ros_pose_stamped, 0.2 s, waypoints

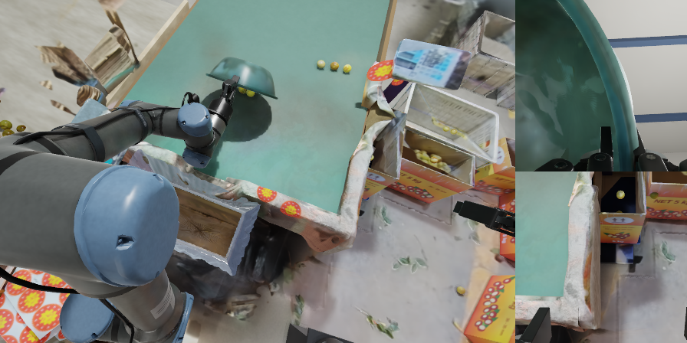R 377 -367 826, 49 1 -87, -3 -100 -2, 87. L 714 219 603, 100 -4 0, 0 -5 100, 12. Camera 146 36 1240, 40 3 -91, 28 -95 9
right_pose: {position: {x: 0.3771, y: -0.3673, z: 0.8263}, orientation: {x: -0.967, y: 0.016, z: -0.254, w: 0.007}}
right_gripper: {position: 0.0874}
left_pose: {position: {x: 0.7141, y: 0.2191, z: 0.6034}, orientation: {x: 0.521, y: 0.477, z: 0.501, w: 0.499}}
left_gripper: {position: 0.0121}

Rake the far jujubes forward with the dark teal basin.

left_pose: {position: {x: 0.7016, y: 0.2205, z: 0.6055}, orientation: {x: 0.520, y: 0.477, z: 0.502, w: 0.500}}
left_gripper: {position: 0.0000}
